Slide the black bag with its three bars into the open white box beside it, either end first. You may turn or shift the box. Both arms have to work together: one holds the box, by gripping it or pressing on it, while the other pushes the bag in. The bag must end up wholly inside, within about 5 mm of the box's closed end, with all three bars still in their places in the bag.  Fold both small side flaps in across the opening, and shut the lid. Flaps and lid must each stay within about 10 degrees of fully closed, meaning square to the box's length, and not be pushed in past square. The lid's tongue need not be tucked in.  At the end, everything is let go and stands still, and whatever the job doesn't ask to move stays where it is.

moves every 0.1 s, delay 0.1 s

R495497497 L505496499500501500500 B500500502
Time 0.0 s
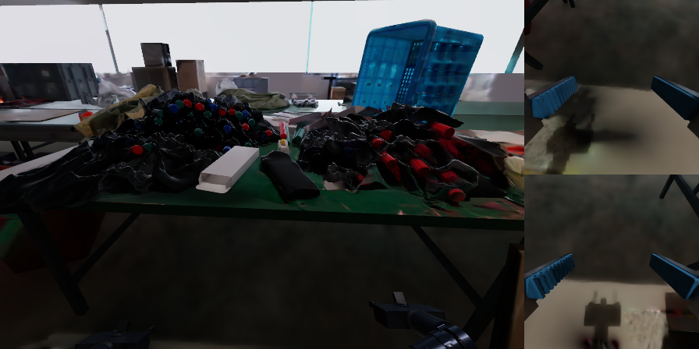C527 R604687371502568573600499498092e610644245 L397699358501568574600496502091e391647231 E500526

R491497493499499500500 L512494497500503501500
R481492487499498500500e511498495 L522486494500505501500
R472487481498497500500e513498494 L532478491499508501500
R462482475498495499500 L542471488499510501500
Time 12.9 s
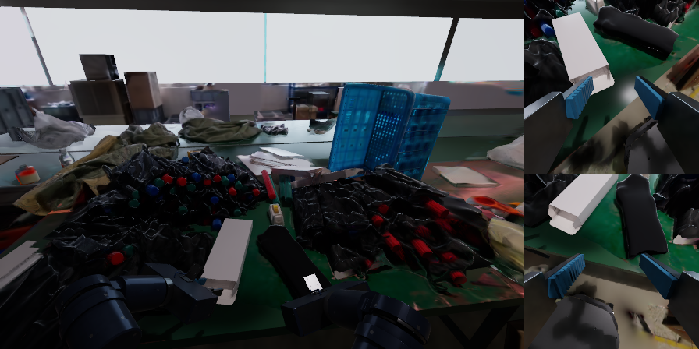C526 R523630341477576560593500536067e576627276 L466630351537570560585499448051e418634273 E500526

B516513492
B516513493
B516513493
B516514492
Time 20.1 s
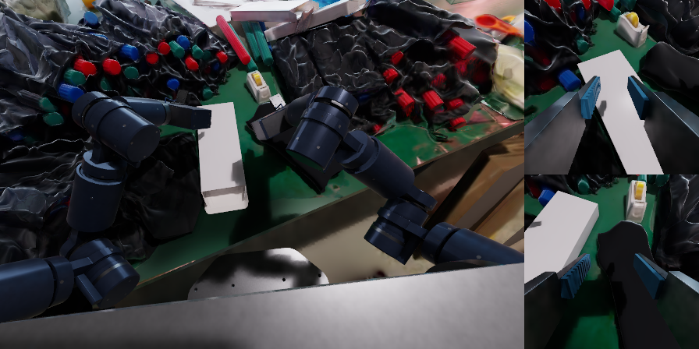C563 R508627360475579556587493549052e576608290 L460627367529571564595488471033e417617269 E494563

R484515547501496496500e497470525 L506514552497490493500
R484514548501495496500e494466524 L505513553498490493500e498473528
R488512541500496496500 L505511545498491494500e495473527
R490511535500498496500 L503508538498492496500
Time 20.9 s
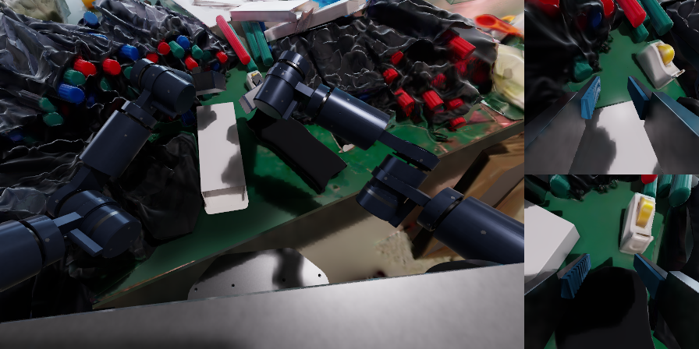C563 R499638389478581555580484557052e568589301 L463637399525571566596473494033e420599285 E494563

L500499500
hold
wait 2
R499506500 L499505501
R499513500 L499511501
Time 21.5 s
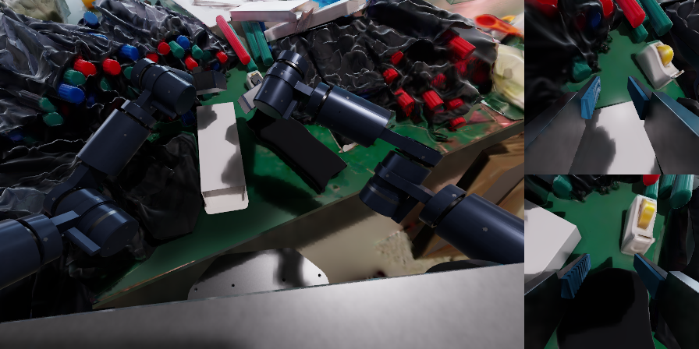C563 R499637389477580555580483557052e568588302 L464637399525571566596473494033e418599286 E494563

R499523501 L500520501
R498533501 L500528502
R498527501 L499523502e493501501
R498517500e499498500 L500514501e492500502
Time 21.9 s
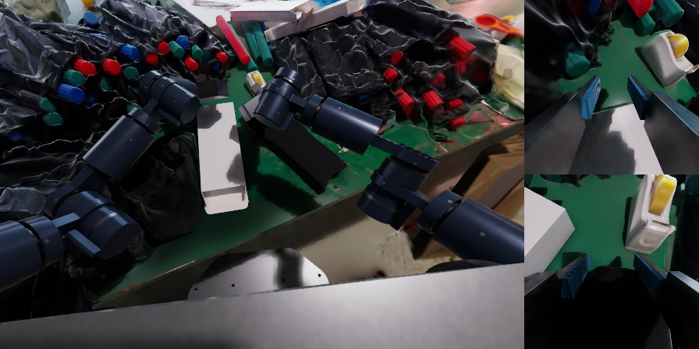C563 R498648390478580555580483557052e567590300 L464645400525571566596472494033e418600285 E494563

R502508496498500500500e506498504 L500506497
R507501493 L501501492
R510499490497500498500 L502499490499499500500
R512500488497500497500 L502500490
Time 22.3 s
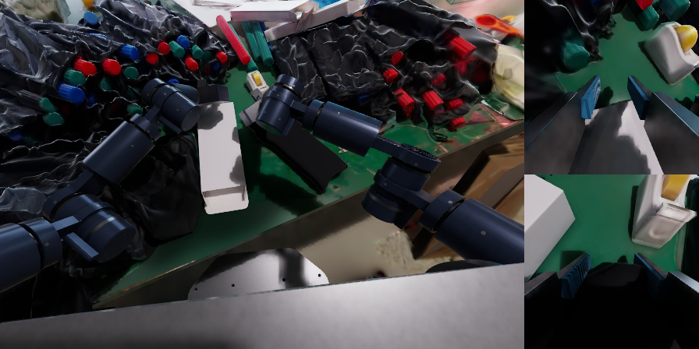C563 R499650388478581553580484558052e569590301 L464648399525571566596472494033e416602284 E494563

R512500488497501498500 L503499489499500500500e494505498
R512500487496501498500 L502500488e492505498
R514500484495501498500e515501505 L501501487498500500500
R516500483495501498500e516502505 L502501486497499500500
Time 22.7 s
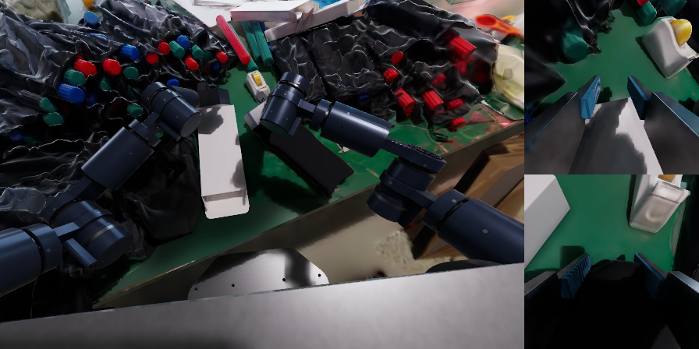C563 R504650382480585549580484558052e574592302 L465647394525572565596472495033e415605282 E494563

R518500483495501498500 L503501486
R517501481495501498500 L503500486498500500500
R517501481495502497500 L503501485
R516500481495502498500 L503500485498500500500
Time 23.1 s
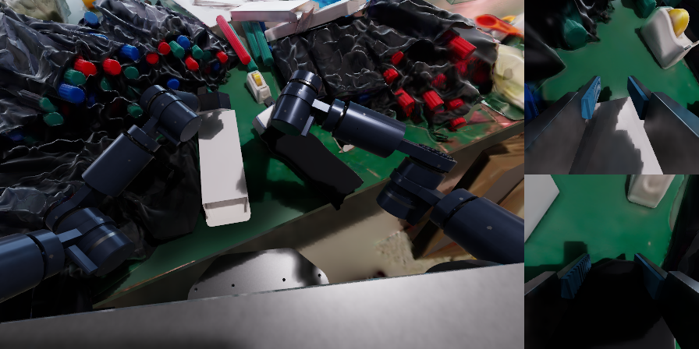C563 R511649375484588544580486558052e580594303 L466647388524573564596472496033e415608280 E494563

R516500482496501499500 L503500485497499501500e497503498
R516500482497501499500 L503500486e496503498
R516500481497502498500 L502500486498500500500
R516500482497502498500 L502501485
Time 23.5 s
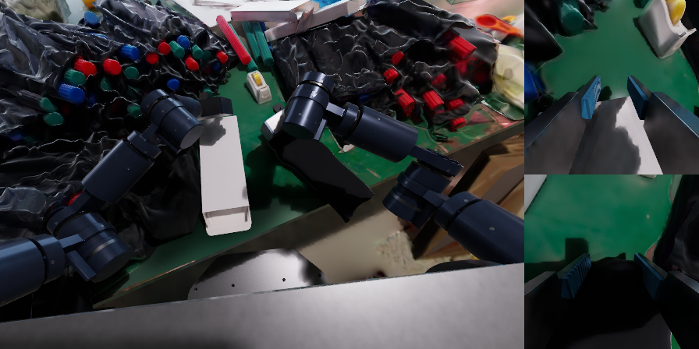C563 R517649367486591539581487557052e585598302 L467647382523576561596473497033e414610278 E494563

R515500481497502499500 L503500486498500500500
R516501481497502499500 L503500486
R516501482497502499500 L502500487498499500500
R515500481 L502500488
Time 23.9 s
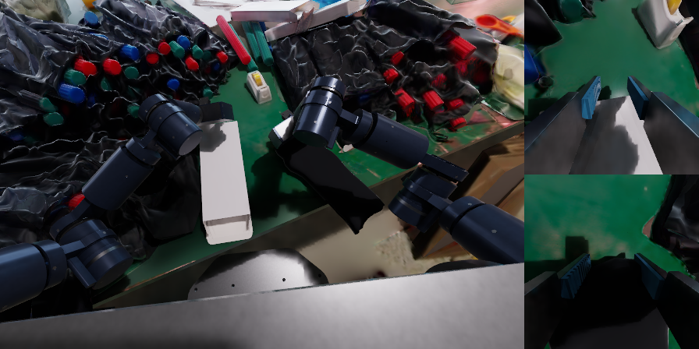C563 R523649360489592537582488556052e589601301 L468647376523577560596473498032e414612276 E494563

R500500500500500500500 L500500500 B500500500
R500500500500500500500 L500500500
R505502491 L501498498
hold
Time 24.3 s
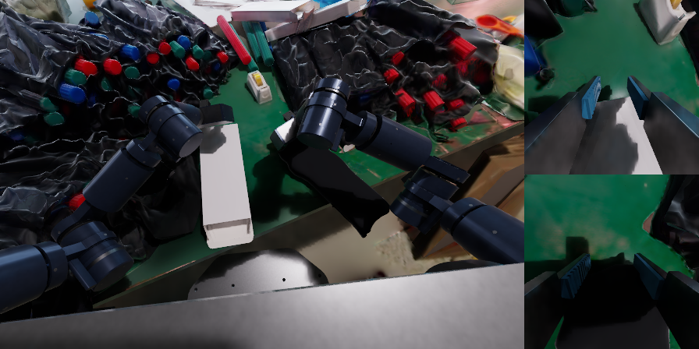C563 R524648357489593536582489555052e590601301 L468647374523578559596473499032e415612275 E494563

hold
hold
hold
R500504501501498501500 L499503502
R499508502502496502500 L499504506
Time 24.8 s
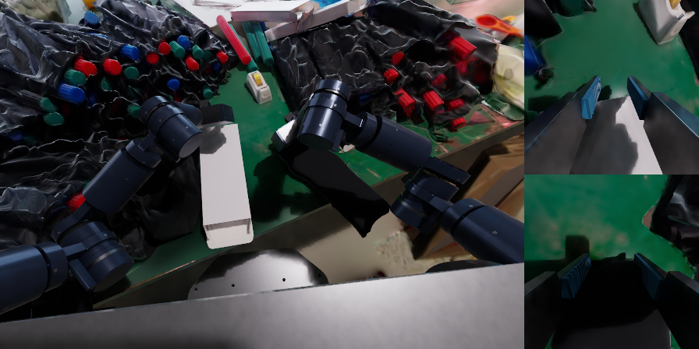C563 R525649357489593535582489555052e591602300 L468647374523578559596473499032e415612275 E494563

R500510502502495502500 L499502504
R499510502502495502500
R502504498501497501500 L501500497
R506500494 L501499494
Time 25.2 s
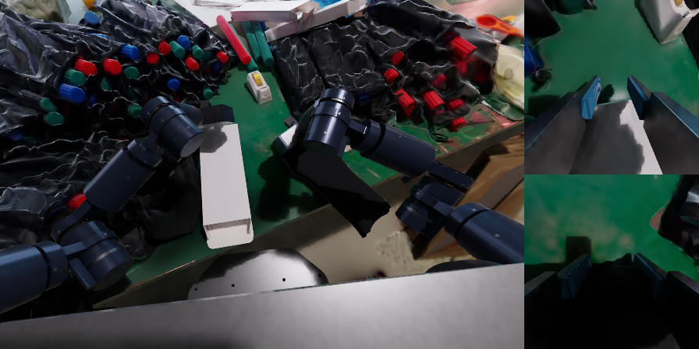C563 R524653358483591537579490560052e595605299 L468648375523578559596473499032e415612276 E494563

R508498491 L501498493e495501500
R509498489499500499500e511497503 L501499493499501501500e494500501
R509499489e511496504 L501499493
R509498490499500499500 L501499493
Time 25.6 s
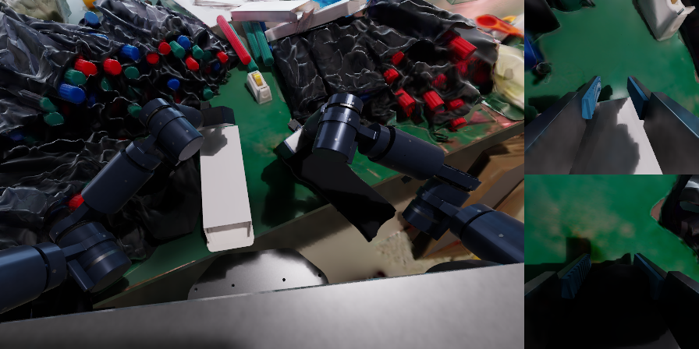C563 R527652354483592537578490561052e599605298 L469647372523578558596473499032e414613275 E494563

R508498491 L500499496
R507498492499500499500
R497498497
R488498502
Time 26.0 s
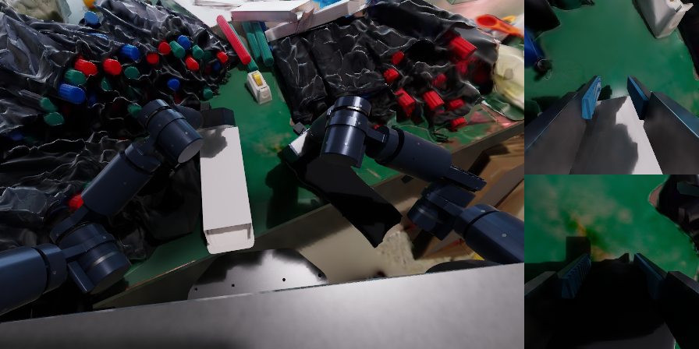C563 R530651351485592535578489561052e600606298 L469647371523578558596473499032e414613275 E494563

R477498493499504503460
R469498483499509506460
R469500472500512507466
R472502464499514507484
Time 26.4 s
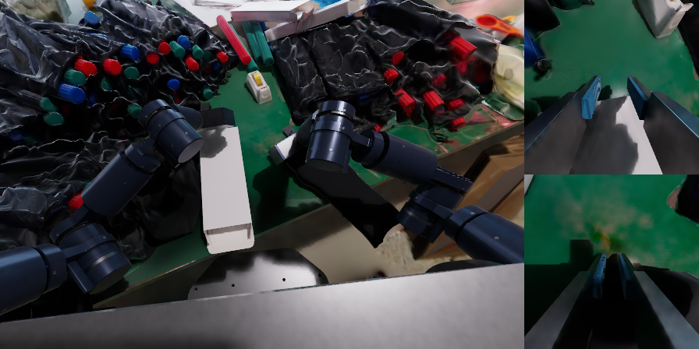C563 R520651346483592536585495553008e594607297 L469647371523578558596473499032e414613275 E494563

R494504461499508504500
R514504461
R522503480
R522502497 Le495498503
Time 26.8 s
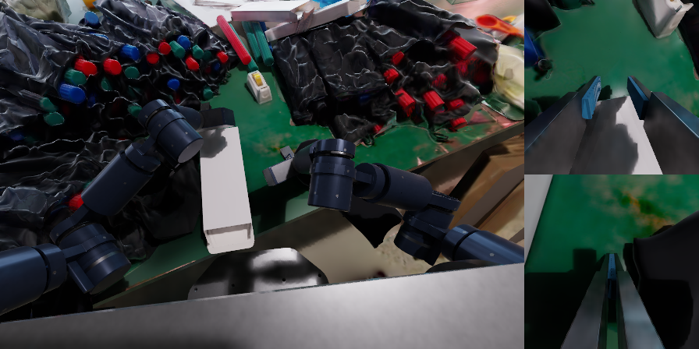C563 R519652330482591536590500544000e592614289 L469647371523578558596473499032e413613275 E494563

R518500509 Le495498503
R514499515
R512499517
R511499518
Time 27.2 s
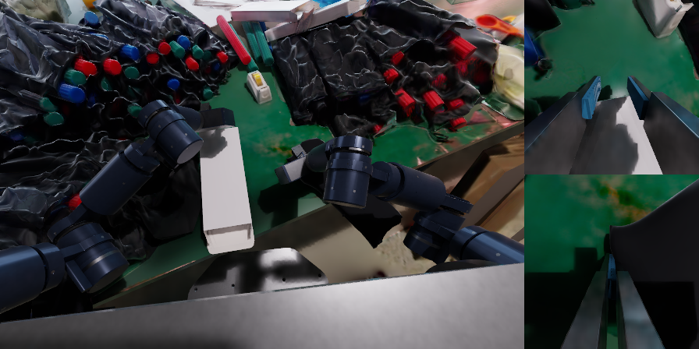C563 R526653333482592536590501544000e599615289 L469647371523578558596473499032e412613275 E494563

R510499515
R509499512
R504499507
R501500502
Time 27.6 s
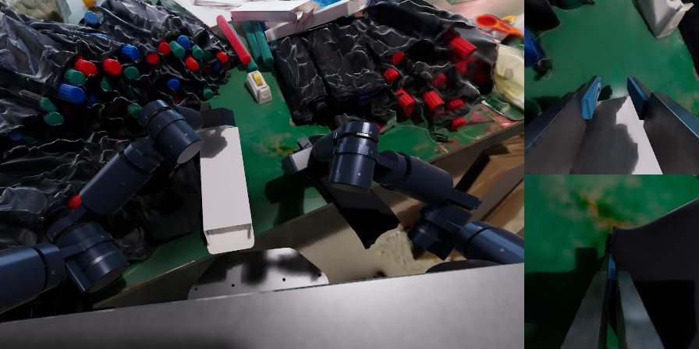C563 R530653339482592536590500544000e602613291 L469647371523578558596473499032e412613275 E494563

hold
hold
R497493499
R495486498
R486480493503499502500
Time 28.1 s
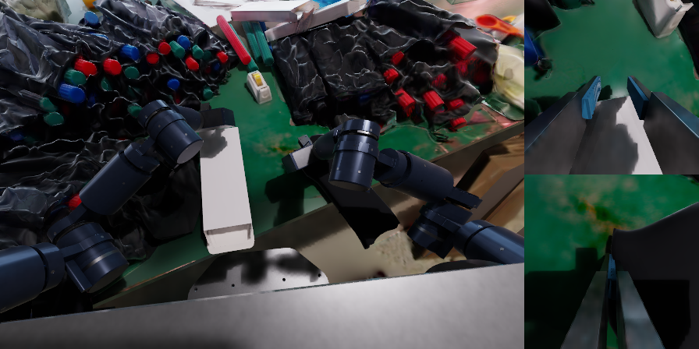C563 R530651340483592536590500544000e601613291 L469647371523578558596473499032e412613275 E494563

R479476488507499503500
R466483480515499507500
R454491474523498512500
R451495469524497513500
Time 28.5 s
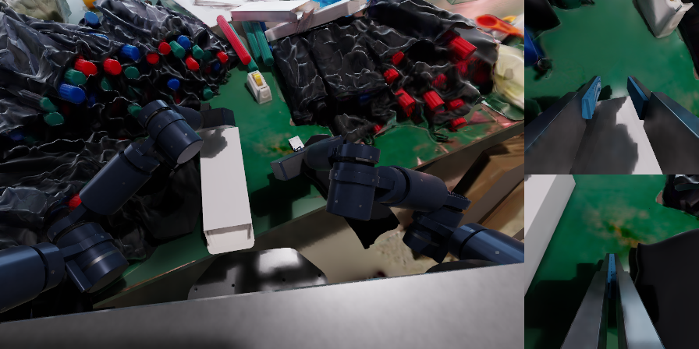C563 R518642334475582552589500545000e596615288 L469647371523578558596473499032e412613275 E494563

R451494469525497513500
R455494466523498511500
R460497461520498510500e485516464
R470500455512500506500e478514462
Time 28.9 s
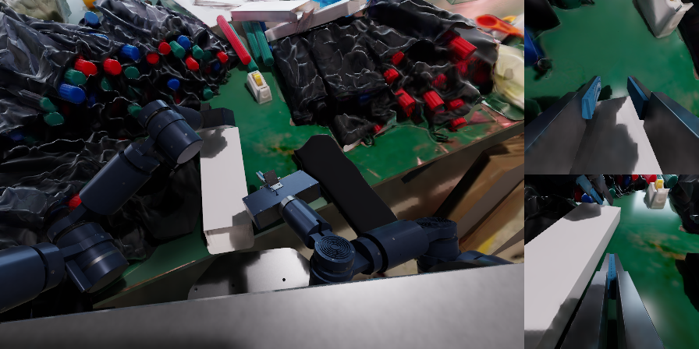C563 R498640320460553575588500547000e592623274 L469647371523578558596473499032e412613275 E494563

R477504449504502501500
R480504445502502500500
R481503443502502501500
R483503449502503501500
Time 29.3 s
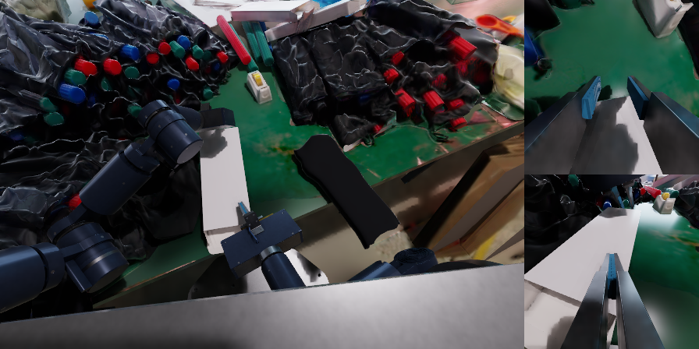C563 R488642297460545580589499545000e581627259 L469647371523578558596473499032e412613275 E494563

R484503453
R489501467501501501500
R494502480e493499480
R497501491e498500488
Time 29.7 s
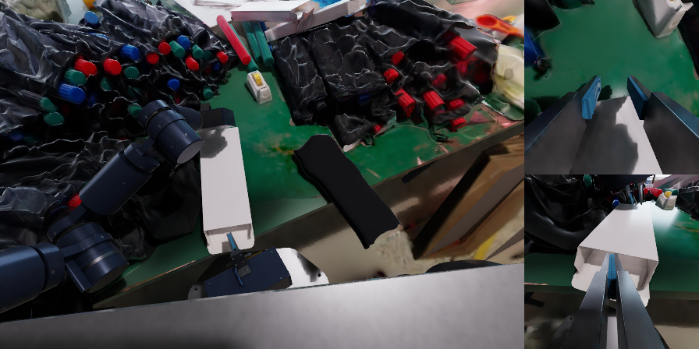C563 R482643280462543582590499543000e572626246 L469647371523578558596473499032e412613275 E494563

R499500498
hold
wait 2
R497503500499500500500 L500498506
R495507501497501499500 L499495511
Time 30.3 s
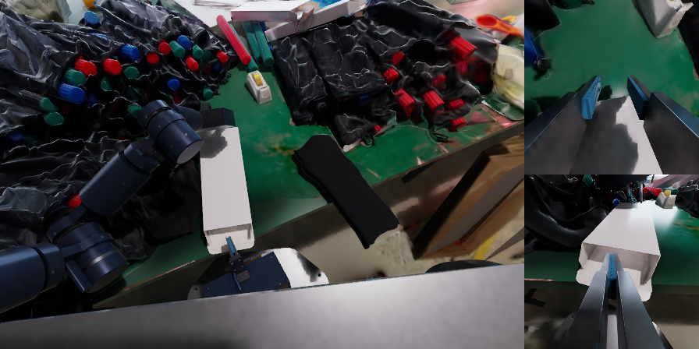C563 R482644279462543582591500542000e571626243 L469647371522579558596473499032e412613276 E494563

R490513501495502498500 L499495510501506500493
R486517501493502497500 L499496507502512501493
R483510499496501498500 L499499504504519502500
R480504497 L500501502505524503500
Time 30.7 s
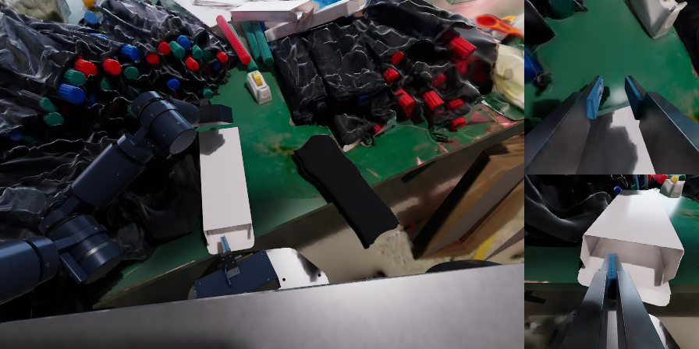C563 R477649280466549580592500540000e567624242 L469646374529578555596475485026e408610279 E494563

R479501497 L499503502505525503500
R479499497 L500502502505526503500
R483499497 L499501501505526503500
R487499498 L500501501505525503500
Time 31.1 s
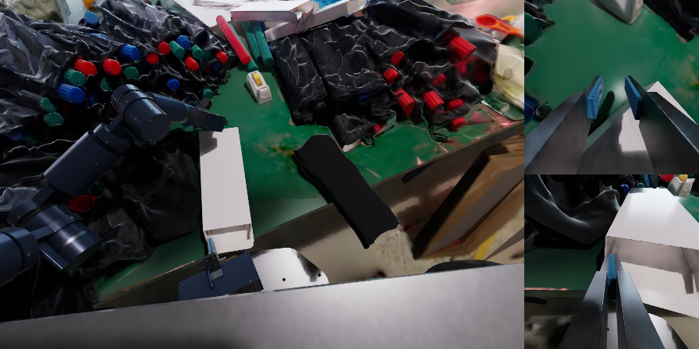C563 R468650279466550580592499540000e560620240 L470647375546576546582483446026e397606283 E494563

R493499499 L500501502505525503500
R498500499e501500494 L500501502504526503500
R505500500e507504496 L500500502504525503500
R510500502 L501499502505525502500
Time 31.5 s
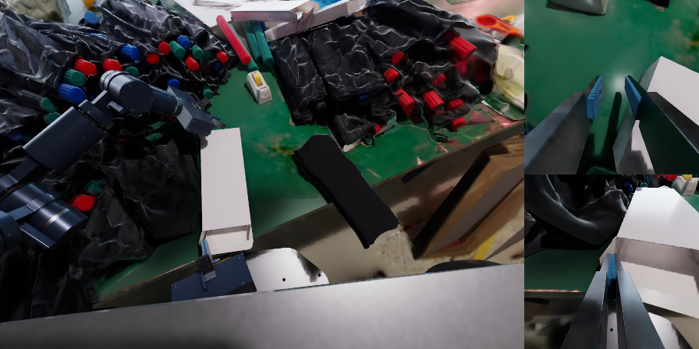C563 R466650278465550579592500540000e558619238 L469649375558576530554492416026e393595290 E494563

R521501504 L501499501504522502500
R530500506 L500501500503519502500
R534501507 L502499497502512501500
R535501507 L502500494500503500500
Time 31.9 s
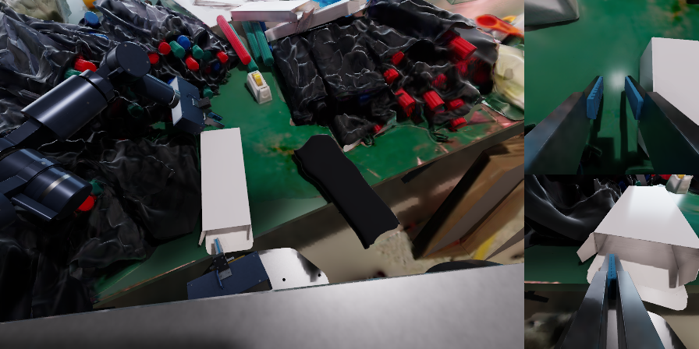C563 R475650279465550579592500540000e566624240 L470649376563576516525500403026e400582297 E494563

R534501507 L502502493
R533501507 L501504492
R528501506e528508500 L501502495
R523501504e523506498
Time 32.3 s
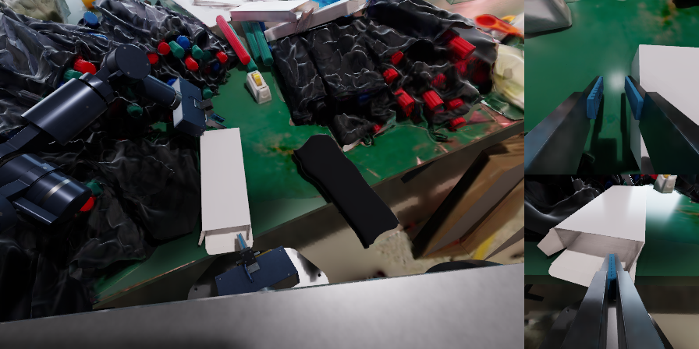C563 R489650282465550579592500540000e579629243 L472649373564576515523500403026e399584296 E494563

R517500503
R513500502
R507500501
hold
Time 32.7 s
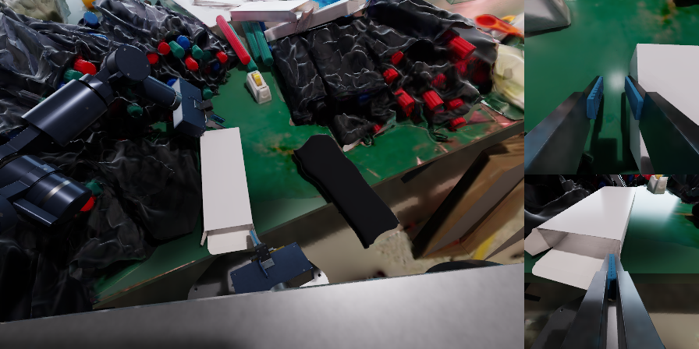C563 R496650284465550579592500540000e585630243 L472649373564576515523500403026e399585295 E494563

hold
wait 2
R499494499502498501500
R498489497503497502500
R500480494507495503500
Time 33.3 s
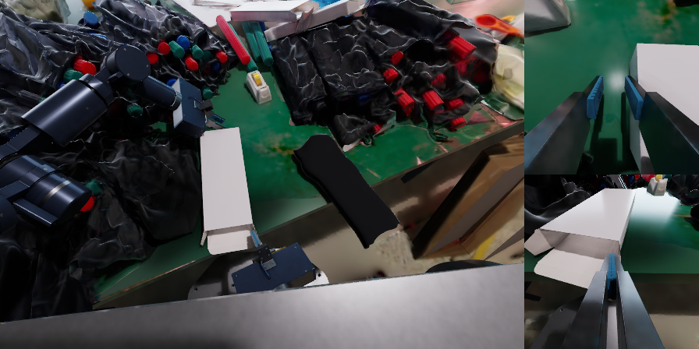C563 R496648283464549579591501541000e587631244 L471649373564576515523500403026e399585295 E494563

R502471493511492505500
R523479502512489500500
R543490511513487493500
R553496516514487491500
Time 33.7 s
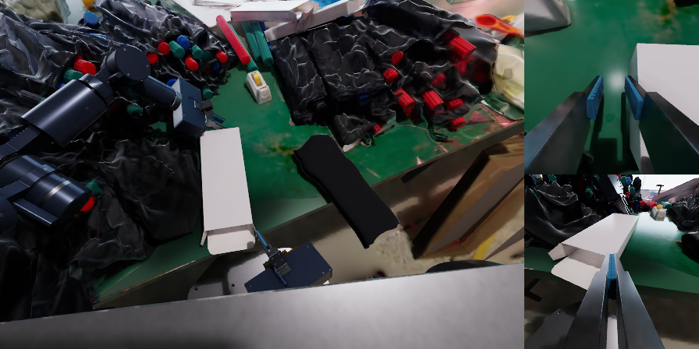C563 R502639282451535580584494554000e599630250 L471649373564576515523500403026e399585295 E494563

R557499518513487491500
R557499518513487490500e587468526
R557499517514486490500e589455518
R559501518514487490500
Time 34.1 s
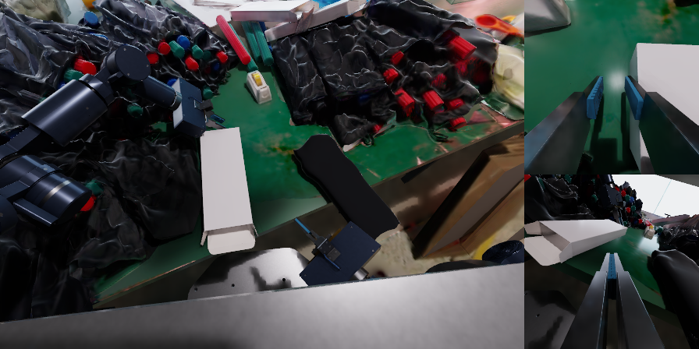C563 R526638289440527575569471566000e633620263 L471649373564576515523500403026e399585295 E494563

R558498518514487490500
R558498518514486490500
R557498517514486490500
R559498519514487489500e545425469
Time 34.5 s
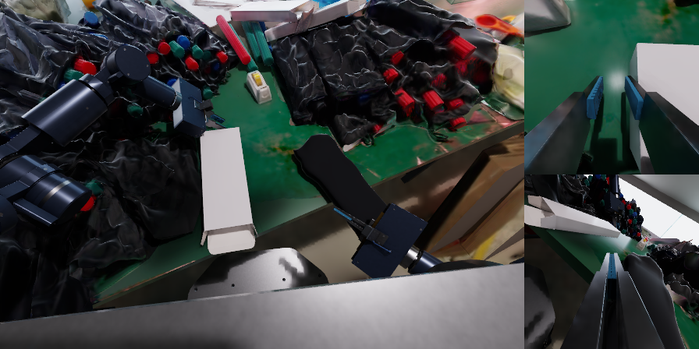C563 R551636296427521566549450571000e665591265 L471649373564576515523500403026e399585295 E494563

R558498518514487489500e531436462
R558498517515487490500
R557498517515486490500
R550501515516486490500
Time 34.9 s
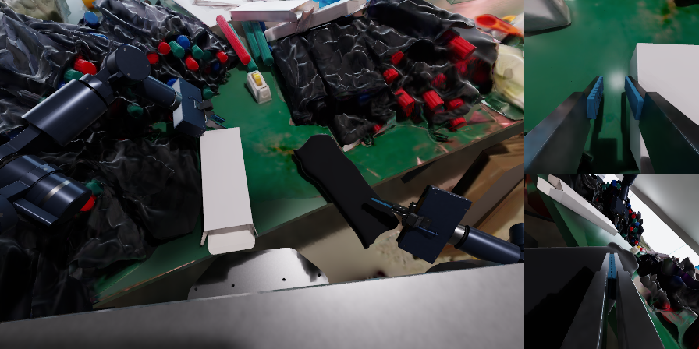C563 R575636303418519554527431567000e677566252 L471649373564576515523500403026e399585295 E494563

R541503511515486491500
R526507505517483497500
R514511501520481501500
R505513499519480503500
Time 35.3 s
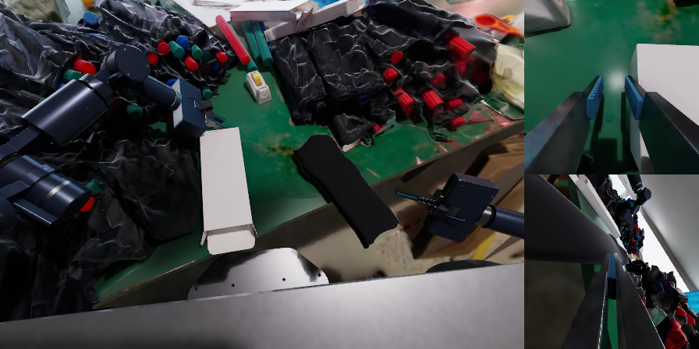C563 R591638308409515538507414550000e677565253 L471649373564576515523500403026e399585295 E494563

R504516499519480503500
R501515497518479504540e473537542
R501515496518479504540e467538539
R501515495518481503540
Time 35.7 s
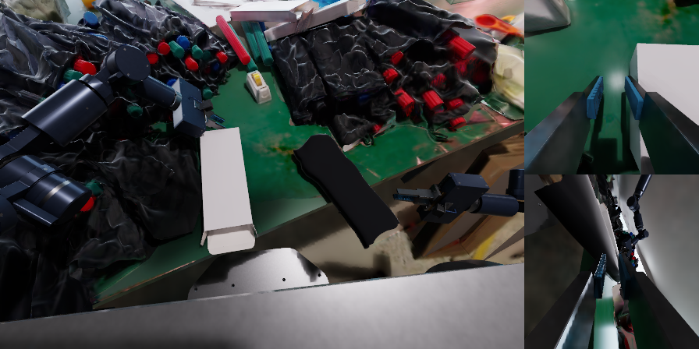C563 R594645308401503511499403523026e667579273 L471649373564576515523500403026e399585295 E494563

R501514497517482503538
R500510498511487502523
R500505499506492501500
R499502499503496501500e485507511
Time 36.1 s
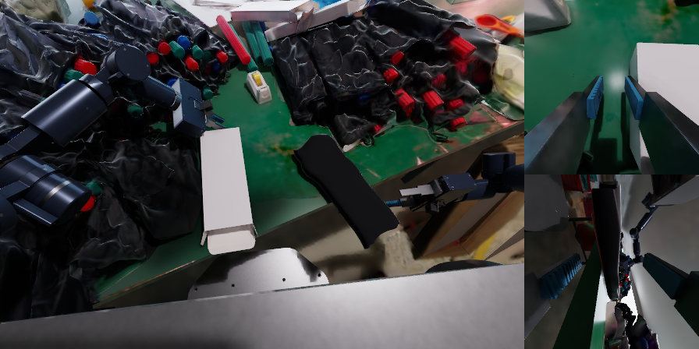C563 R594650307401500488499400501075e653592284 L471649373564576515523500403026e399585295 E494563

Re494500507
hold
hold
hold
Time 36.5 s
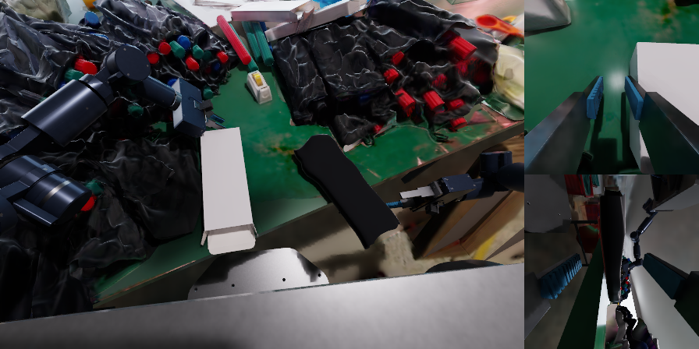C563 R595651306401501486499400500075e650594286 L471649373564576515523500403026e399585295 E494563

R493500501
R485500501
R473499502
R464499503
R462499504e496487514
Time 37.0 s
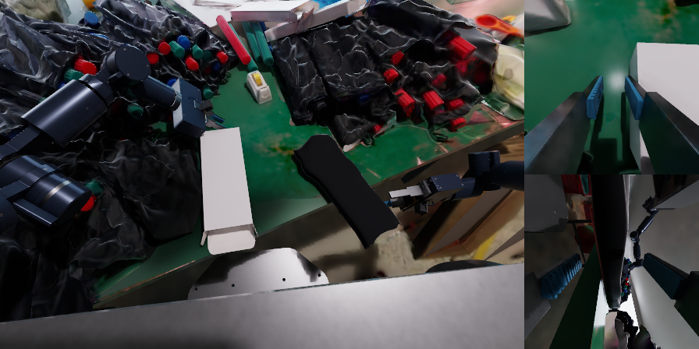C563 R585650306401500486500400501075e650591288 L471649373564576515523500403026e399585295 E494563

R461499503e492489516
R471498502
R481498503
R490499501500500500460
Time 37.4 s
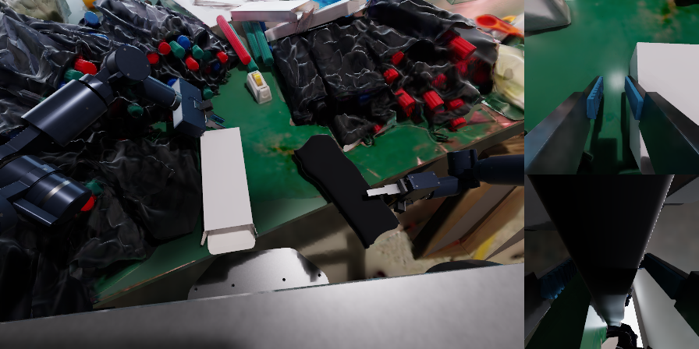C563 R571650307401500486500400501075e648587293 L471649373564576515523500403026e399585295 E494563

R498500500500500500460
R500500500500500500460
R500500500500500500460
R500500500500500500463
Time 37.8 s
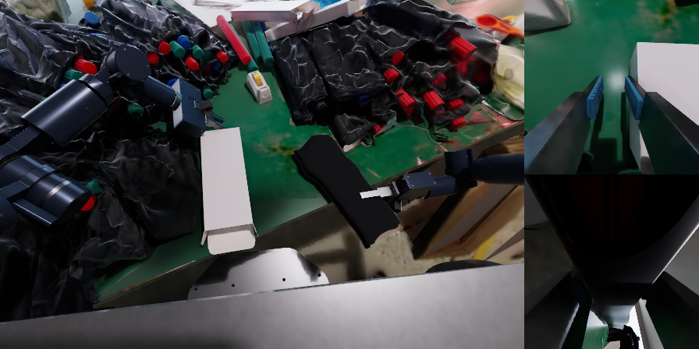C563 R570651308401501486499400500038e648587293 L471649373564576515523500403026e399585295 E494563

R500499500500500500463
R500499500500500500463
hold
hold
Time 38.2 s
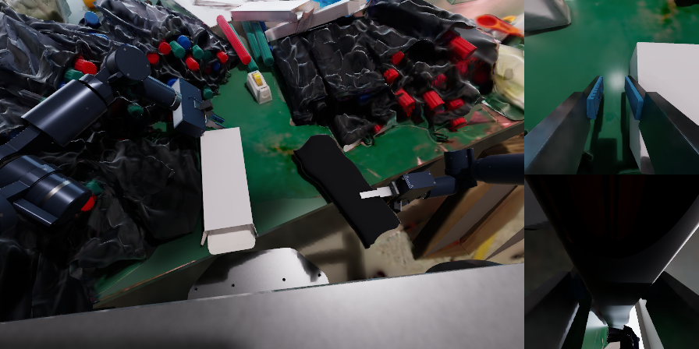C563 R570651308401501486499400500038e649586293 L471649373564576515523500403026e399585295 E494563

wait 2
R501494498
R502489495
R498490486501502500490
R492493478501503500490
R484496467500504500490
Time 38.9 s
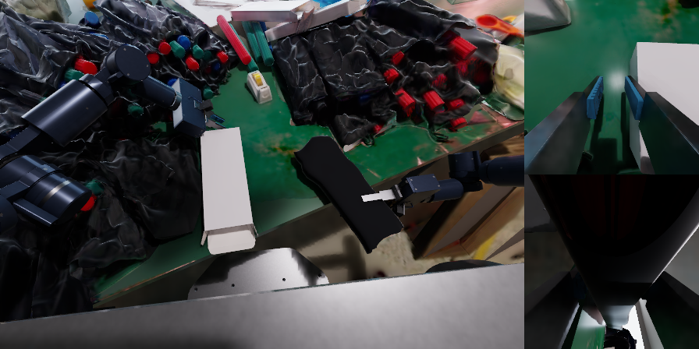C563 R569648303401501487499400501038e653583290 L471649373564576515523500403026e399585295 E494563

R478498459501506500490
R477499456500506500490
R476500455500506500490
R476500454500506501490
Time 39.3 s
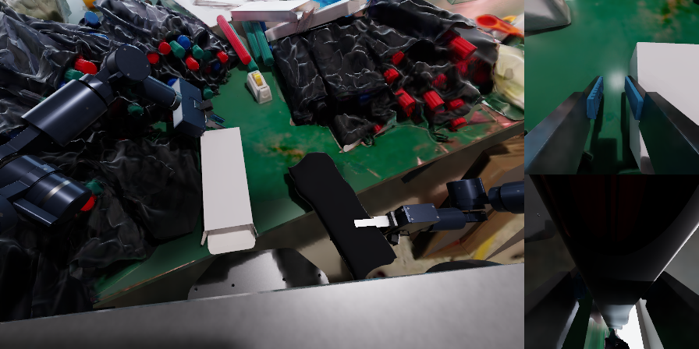C563 R559647285400501495499400500038e660582283 L471649373564576515523500403026e399585295 E494563

R476500453500506501490
R476500453500506500490
R476500454499506500490
R475500453499506500490
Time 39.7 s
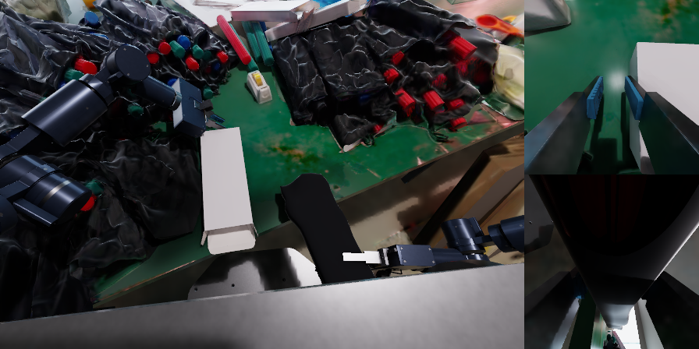C563 R549647266400501505499400499038e662589274 L471649373564576515523500403026e399585295 E494563

R475499453499505500490
R475500452499505501490
R475500452499506501490
R475498452499506501490
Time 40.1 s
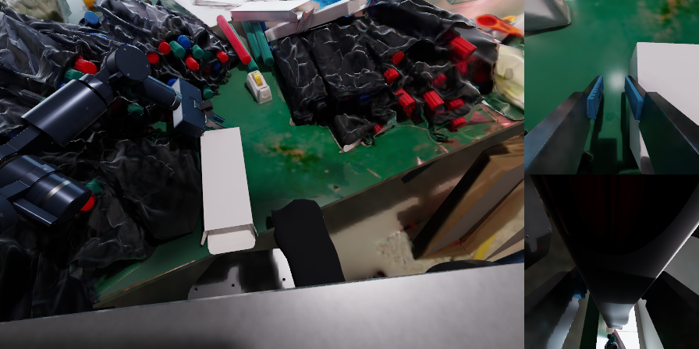C563 R538647246401501513499400499038e658602264 L471649373564576515523500403026e399585295 E494563

R475498452499506500490
R471498462499505500490
R468498471500503501490
R463498482
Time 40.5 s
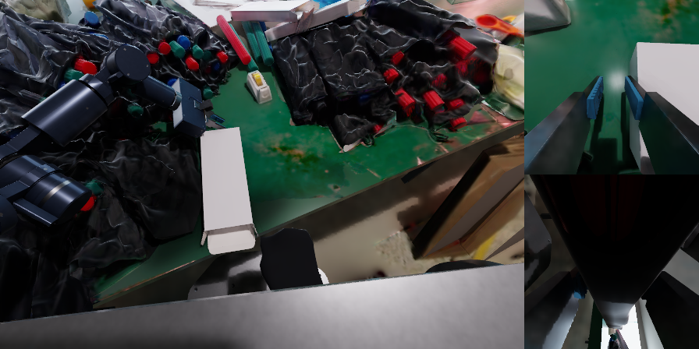C563 R526647227402501521499400500038e649615251 L472649373564576515523500403026e399585295 E494563

R458498491
R456498496
R456498497
R457498497
